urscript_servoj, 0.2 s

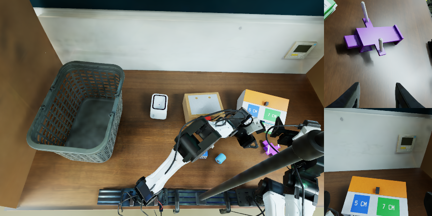R joints -23 14 25 -15 -10 -4, 228 -313 310, 98 -22 -5, -21 -97 9, 100. L joints -55 131 89 -4 40 6, 235 -267 85, -22 -81 -54, -91 -2 40, 38. Camera -119 211 940, 54 -3 -84, 0 -100 4
servoj([-0.3996, 0.2452, 0.4392, -0.2535, -0.1661, -0.0635]) # right
rq_move(0) # right
servoj([-0.9644, 2.2783, 1.5543, -0.0670, 0.6996, 0.1092]) # left
rq_move(158) # left

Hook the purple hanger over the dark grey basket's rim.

servoj([-0.4128, 0.2921, 0.4831, -0.2692, -0.1856, -0.0635]) # right
servoj([-0.9799, 2.3554, 1.6937, -0.1451, 0.7320, 0.1519]) # left
rq_move(160) # left
